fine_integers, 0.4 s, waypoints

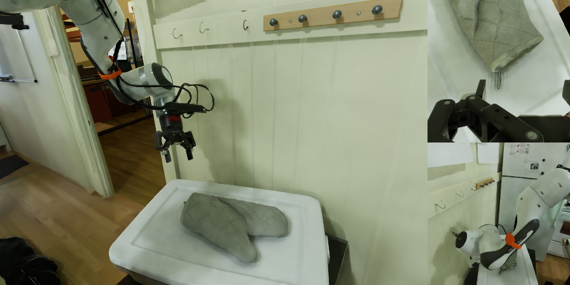R 572 94 -165, -34 -49 -80, -94 18 30, 88. Camera 77 -422 191, 74 55 -39, 57 -82 -7
57238,9379,-16536,16872,-18574,1823,8816

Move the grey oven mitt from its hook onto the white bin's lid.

done
